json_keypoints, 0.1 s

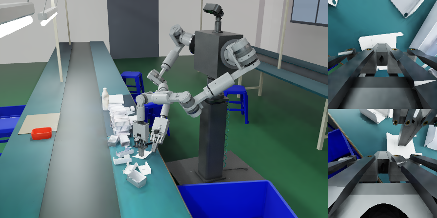R 414 128 29, 45 47 -76, 71 -70 -1, 0. L 495 129 16, 1 -1 -100, 63 -77 1, 0. Camera 924 1745 915, -31 -89 -34, -94 33 0
{"right": {"points": [360.4, 71.5, 120.3, 407.0, 134.6, 29.0, 421.2, 120.5, 28.7]}, "left": {"points": [493.8, 130.2, 136.4, 501.0, 121.6, 16.5, 488.3, 137.1, 16.3]}}

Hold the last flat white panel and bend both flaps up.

{"right": {"points": [364.3, 68.0, 124.8, 411.8, 129.7, 33.1, 426.0, 115.6, 33.1]}, "left": {"points": [491.9, 129.7, 134.5, 498.9, 121.6, 14.6, 486.3, 137.2, 14.5]}}
